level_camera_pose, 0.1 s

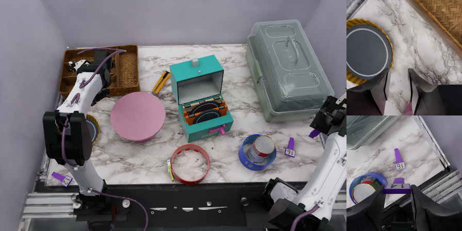R 462 695 345, 35 77 54, 84 -1 -54, 37. L -325 827 531, -55 78 28, 62 17 77, 26. Camera 956, -1 88 48, 100 1 0
R615674336535577554584499446037 L419707383445578528562517577026

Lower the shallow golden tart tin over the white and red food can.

R615674336535577554584499446000 L407721381430570515545527585027
